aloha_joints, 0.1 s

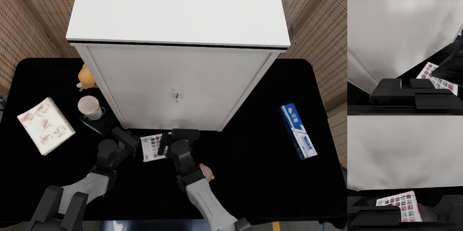R joints 30 120 69 18 7 24, 465 20 32, 78 32 -54, 18 -94 -29, 74. L joints -6 119 47 50 22 10, 477 145 15, 82 -46 -34, -50 -87 -3, 0. Camera 239 -1 906, 36 2 -93, 13 -99 3
[-0.097, 2.070, 0.828, 0.869, 0.386, 0.177, 0.00, 0.532, 2.095, 1.210, 0.313, 0.117, 0.427, 1.00]

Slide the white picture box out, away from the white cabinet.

[-0.085, 2.050, 0.779, 0.888, 0.411, 0.168, 0.00, 0.559, 2.063, 1.149, 0.341, 0.131, 0.450, 1.00]
